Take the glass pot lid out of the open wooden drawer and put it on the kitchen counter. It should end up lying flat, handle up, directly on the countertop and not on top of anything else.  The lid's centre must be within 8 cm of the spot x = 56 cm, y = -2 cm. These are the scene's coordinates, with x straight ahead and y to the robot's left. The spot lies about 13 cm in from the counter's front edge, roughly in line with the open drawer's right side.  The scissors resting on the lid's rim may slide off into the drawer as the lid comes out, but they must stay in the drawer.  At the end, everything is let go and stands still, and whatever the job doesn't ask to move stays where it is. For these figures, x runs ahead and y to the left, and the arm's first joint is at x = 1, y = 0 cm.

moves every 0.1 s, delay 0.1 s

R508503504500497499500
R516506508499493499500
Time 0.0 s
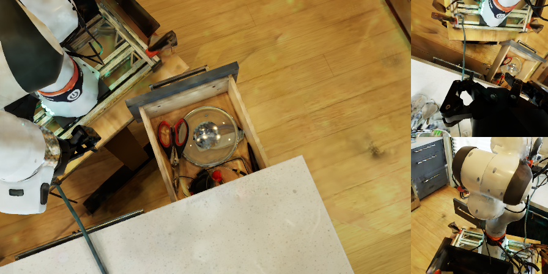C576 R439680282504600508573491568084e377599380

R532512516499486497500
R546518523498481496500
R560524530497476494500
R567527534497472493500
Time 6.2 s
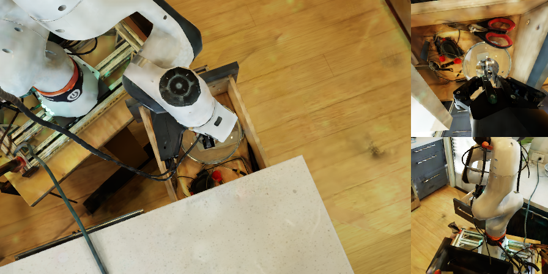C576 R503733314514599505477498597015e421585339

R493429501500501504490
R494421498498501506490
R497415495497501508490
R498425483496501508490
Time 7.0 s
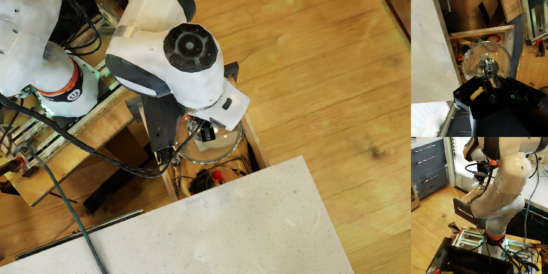C576 R500698308503600499479501598015e395585347

R502495490501499503490
R503497495502498503490
R503497497502498502490
R504496497502498502490
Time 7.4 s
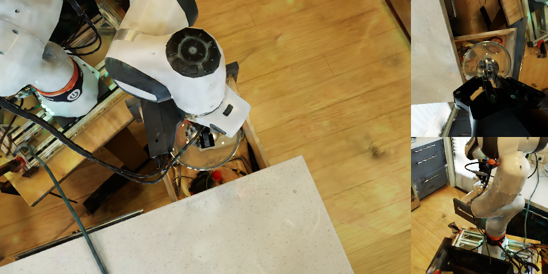C576 R500697305502600498480502598015e396585347

R504495497502498502490
R504496497502498501490
R503498498
hold
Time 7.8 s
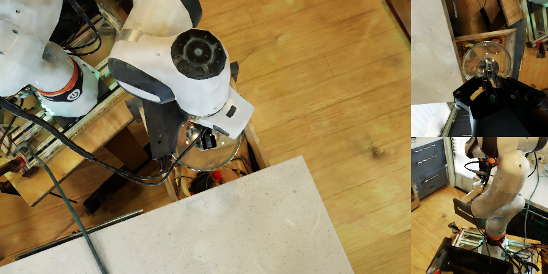C576 R500696304500600499479501598015e397585346

R501501502
R500500504
R500500504
R500499504
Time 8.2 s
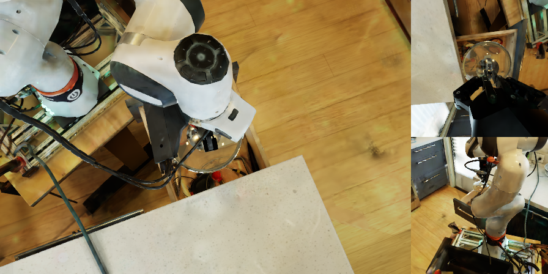C576 R501696303500600499478501598015e398585346

R500499503
R500499502
hold
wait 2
R499499492
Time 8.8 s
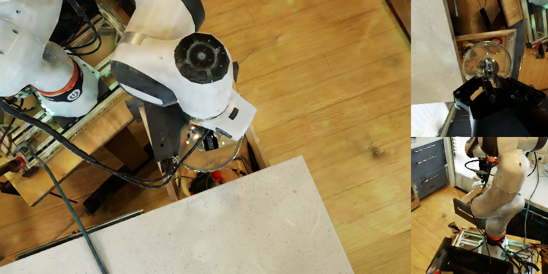C576 R501696304500600500478500597015e398585346

R499499482
R498499462
R499500445501500500490
R499501428
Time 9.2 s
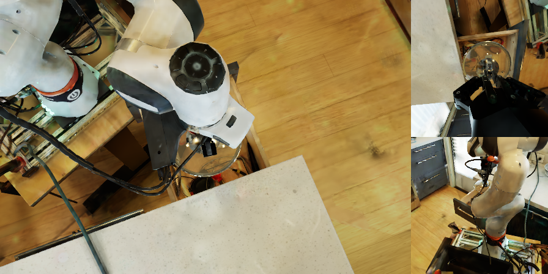C576 R500695299501600501478499598015e398584344

R500504417
R501505412500499503490
R502506411500499504490
R503507411501499504490
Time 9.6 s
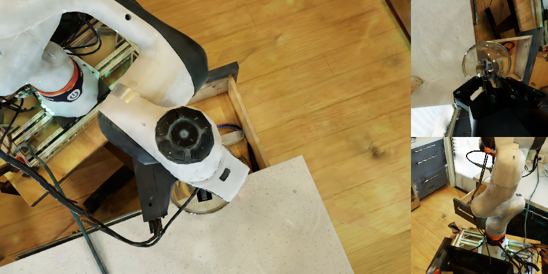C576 R498694277503600502479499598015e405584339

R504507412501499503490
R505512418501499503490
R505516423501499503490
R505524441501499503490
